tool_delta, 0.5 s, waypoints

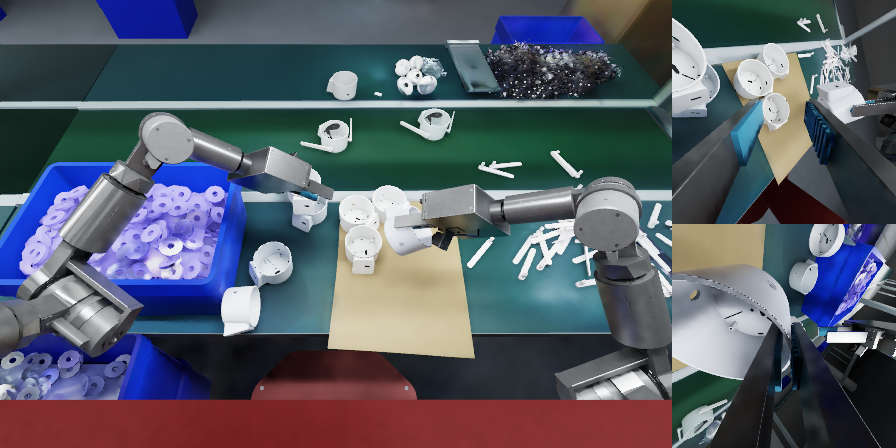R 131 513 324, -70 66 29, -71 -69 -14, 6. L -31 519 398, 73 67 15, 66 -63 -41, 38. Base. Head 0 58. Camera 735, 0 85 53, 100 -1 0

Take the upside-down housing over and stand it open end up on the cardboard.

R487434514551508472494 L516459520553513519499 E500499
